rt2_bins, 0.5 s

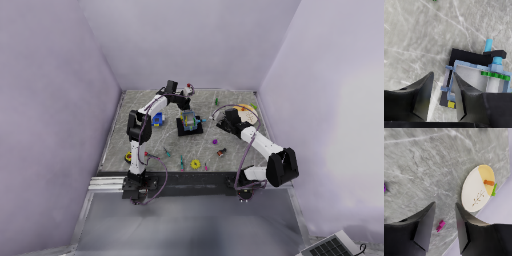R 328 -230 133, 67 12 -73, 68 -49 55, 36. L 478 18 144, 29 -77 -57, -94 -35 0, 36. Camera -196 22 937, 53 -3 -85, -2 -100 2

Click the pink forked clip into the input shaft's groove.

0 127 85 121 136 170 75 149 128 128 128 128 128 128 147
